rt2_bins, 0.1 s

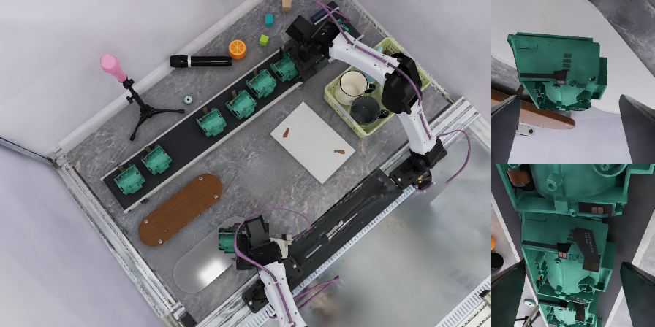R 503 -176 80, 24 -1 -97, -97 3 -24, 82. L 167 320 53, 24 14 -96, -78 61 -10, 82. Camera 138 300 1402, 15 -12 -98, -62 -78 0

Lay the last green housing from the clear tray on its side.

0 128 128 128 128 128 128 4 128 129 126 128 128 128 5
